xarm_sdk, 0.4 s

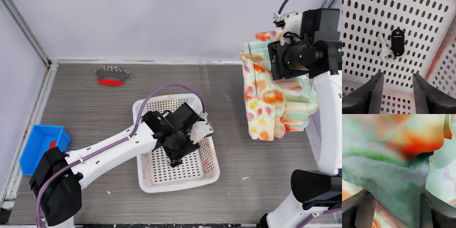R 431 -336 328, 68 -8 -73, 15 -96 24, 43. L 254 -34 112, 14 -36 -92, -90 -44 3, 35. Camera -11 -2 841, 49 -1 -87, 0 -100 1
right.set_servo_cartesian([430.7, -335.6, 328.2, 161.9, -39.8, 20.5])
right.set_gripper_position(414)
left.set_servo_cartesian([254.4, -33.7, 111.9, 178.2, -22.6, -63.4])
left.set_gripper_position(336)

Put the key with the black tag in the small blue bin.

right.set_gripper_position(0)
left.set_servo_cartesian([259.9, -43.3, 36.9, 179.7, -23.0, -62.0])
left.set_gripper_position(340)
